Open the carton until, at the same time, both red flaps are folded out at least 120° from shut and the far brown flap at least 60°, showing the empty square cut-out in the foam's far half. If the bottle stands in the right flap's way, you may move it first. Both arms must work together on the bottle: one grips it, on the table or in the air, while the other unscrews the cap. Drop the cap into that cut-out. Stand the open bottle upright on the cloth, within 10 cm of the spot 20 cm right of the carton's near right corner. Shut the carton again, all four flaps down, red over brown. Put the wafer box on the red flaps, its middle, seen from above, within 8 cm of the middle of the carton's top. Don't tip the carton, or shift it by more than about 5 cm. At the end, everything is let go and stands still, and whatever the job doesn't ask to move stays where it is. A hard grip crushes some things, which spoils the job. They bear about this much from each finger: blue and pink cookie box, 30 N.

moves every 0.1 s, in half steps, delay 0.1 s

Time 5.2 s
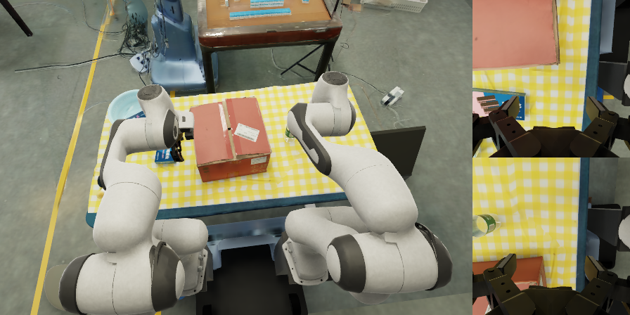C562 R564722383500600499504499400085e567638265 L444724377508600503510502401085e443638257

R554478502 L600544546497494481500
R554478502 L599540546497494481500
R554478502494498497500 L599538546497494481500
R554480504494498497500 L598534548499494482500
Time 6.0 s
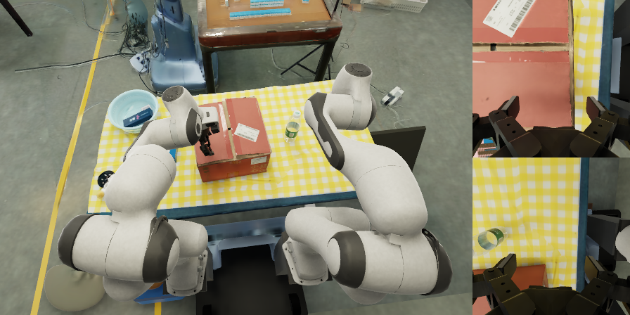C562 R578714385499600501504501400085e567638265 L472732389525597506516502401085e441632273

R520502501492498497500 L556522530497496490500
R514504500492498497500 L552520530497496490500
R512504498492498497500 L549520525497496492500
R512504498492498497500 L545518523497496492500
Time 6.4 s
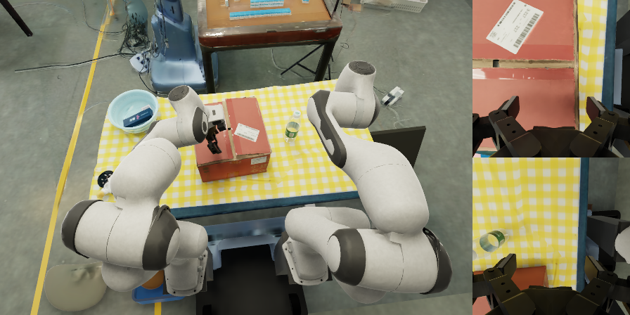C562 R579714385500600500504500400085e567638266 L477734391529596507517502401085e441631277

R510504499494498499500 L540518520497496493500
R508504501 L536516519499498494500
R506502501 L534516517499498494500
L534516517499498494500
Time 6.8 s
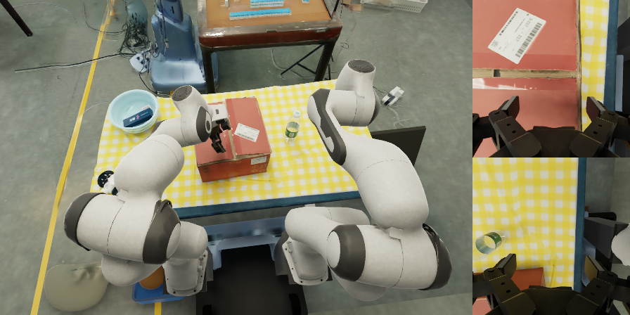C562 R580714385500600498505498400085e567637267 L481735393531595507517502402085e441631280

L534516517497498493500
L528514514
L522514513
L518512513
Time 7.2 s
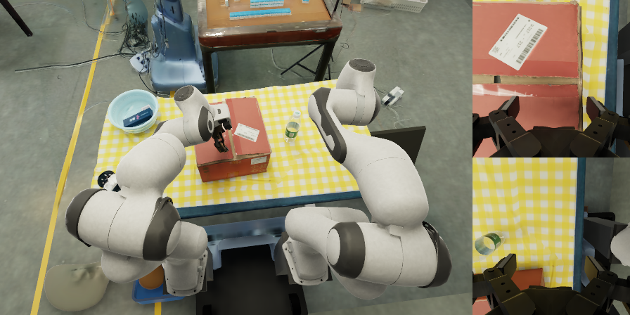C562 R580714385500600497505497400085e567637268 L483735394532594507518501402085e441630282

L517512510
L515512508
L515512508
L513510508
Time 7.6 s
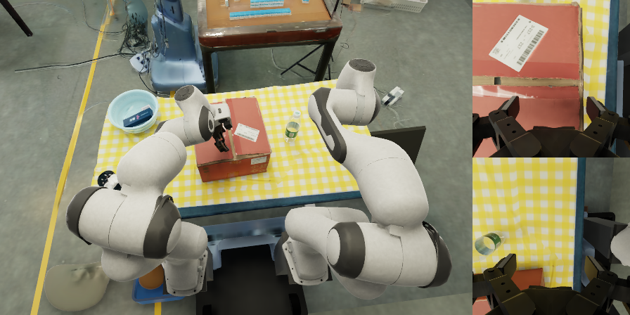C562 R580714385500600497505497400085e567637268 L484736394533594507518501402085e441630283

L509508507
L505504505
hold
hold
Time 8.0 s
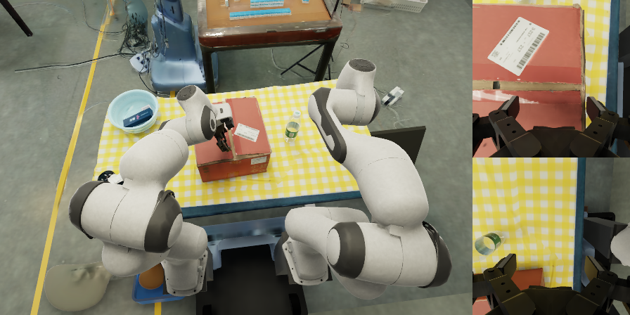C562 R580714385500600497505497400085e567637268 L486737396534594506518499402085e442630286

L498496498
L496496497
L496496497
L497496495
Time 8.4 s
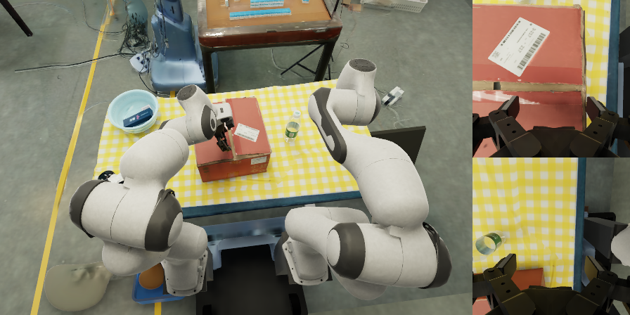C562 R580714385500600497505497400085e567637268 L486737396534594506518499402085e442630286

L497496495
R498504500 L497496495
R498504500 L497496495
R498504500 L497496495
L499504492502500500479
L502512486502500500479
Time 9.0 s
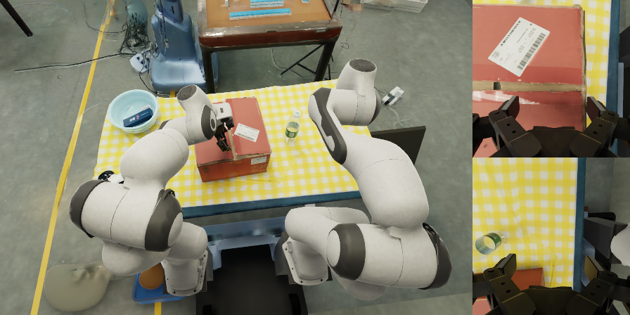C562 R580714385500600497505497400085e567637268 L486737396534594506518499402083e442630286

L503520482502500500460
L505528477502500500474
L506532473502502500460
L506534473502502500474
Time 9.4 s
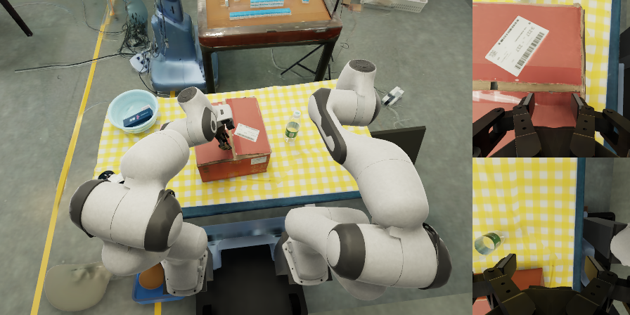C562 R580714385500600497505497400085e567637268 L486740394534594506519499402042e442630286

L506532473502504502460
L506532475502504502469
L507534481502504502480
L506538487
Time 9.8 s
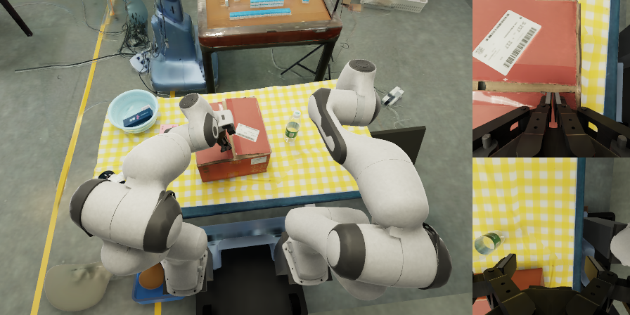C562 R580714385500600497505497400085e567637268 L487743392534594506519499402003e442630286

L505536491
L507534495
L518528501
L530524504
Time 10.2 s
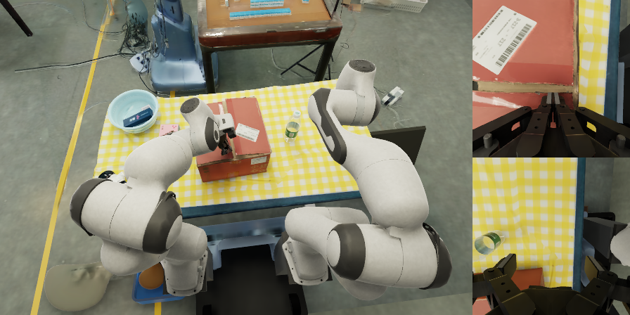C562 R580714385500600497505497400085e567637268 L487746390534594507520500402001e442630286

L534520505
L533518507
L527512508
L527508510
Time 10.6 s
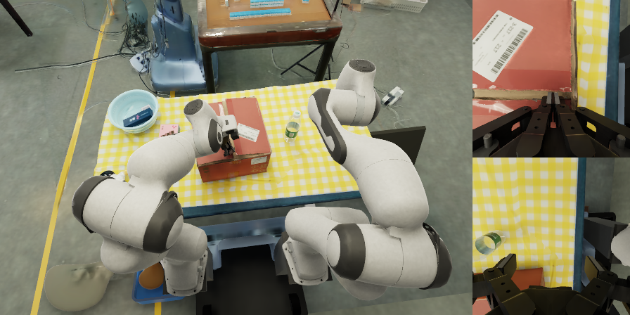C562 R580714385500600497505497400085e567637268 L490747390534594507518501402001e442630287

L529502510499500496499
L533496511499500492499
L538482514500500484499
L540470514503502478499
L543458512506504475499
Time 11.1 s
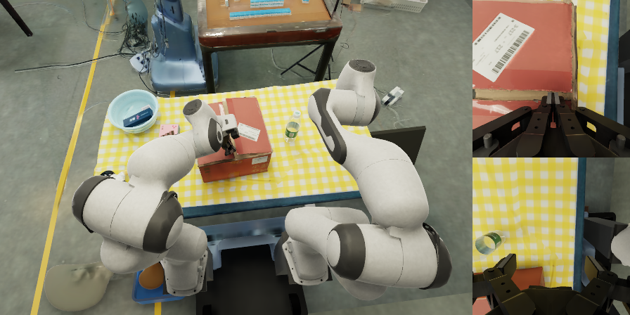C562 R580714385500600498505497400085e567637268 L492745391537592508520500402001e442630287

L543450510506504475499
L555426508506502473499
L568406508504500472499
L581402515502502488499
